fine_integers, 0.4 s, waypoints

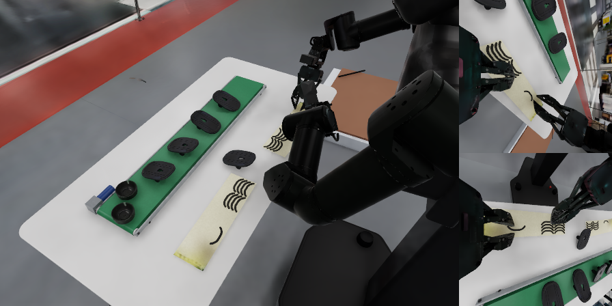R 337 -367 37, 5 47 -88, 99 -11 0, 20. L 321 -223 49, 51 -49 -71, -68 -73 2, 0. Camera 113 645 799, 33 -62 -72, -88 -47 0
33686,-36717,3667,-20616,-18514,-5185,1994,32070,-22314,4871,24826,-9599,10063,0

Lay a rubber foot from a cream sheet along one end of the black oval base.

33895,-35381,2518,-20542,-18589,-5150,1853,30718,-24721,2602,22847,-12302,9600,0
